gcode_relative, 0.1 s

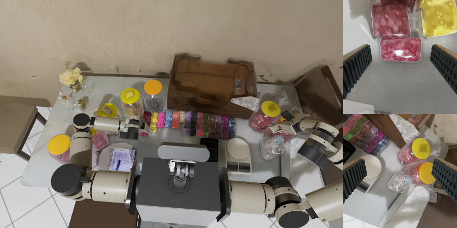R 335 -437 461, 57 -1 -82, 50 -79 35, 76. L 429 231 37, 25 -2 -97, -12 -99 -1, 68. Camera -172 32 1280, 52 2 -86, 8 -100 2

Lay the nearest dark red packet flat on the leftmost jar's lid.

T2 G91 G1 X0.1 Y-0.4 Z-4.1 A0.0 B0.0 C0.0 S68.7
